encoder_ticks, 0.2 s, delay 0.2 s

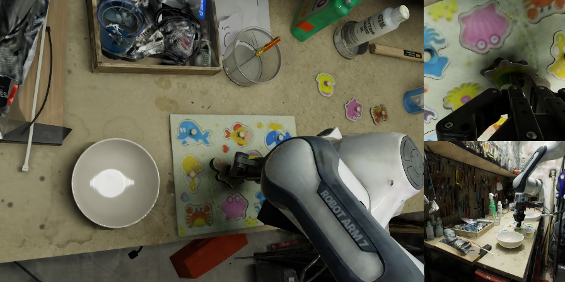R joints -23 12 -4 -129 16 140 -22, 486 -217 39, 4 15 -99, 31 94 16, 11. Camera 444 203 715, 13 -48 -87, -6 -88 48
1791,2188,2000,581,2230,3643,1803,11

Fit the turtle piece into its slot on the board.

1791,2197,2001,580,2234,3652,1795,0
